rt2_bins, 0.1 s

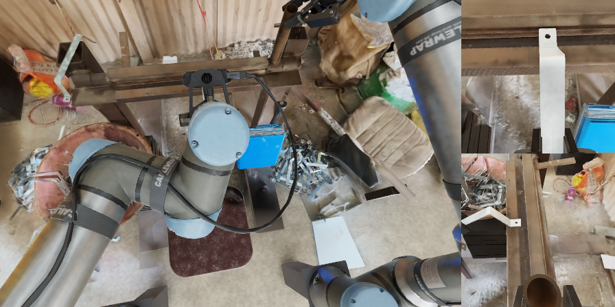R 634 -187 944, 16 64 -75, 99 -9 14, 31. L 520 3 775, 58 -1 -81, -1 -100 0, 18. Camera 228 23 1286, 33 -11 -94, -16 -99 6

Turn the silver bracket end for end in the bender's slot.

0 128 128 128 128 128 128 163 124 128 135 132 128 123 254
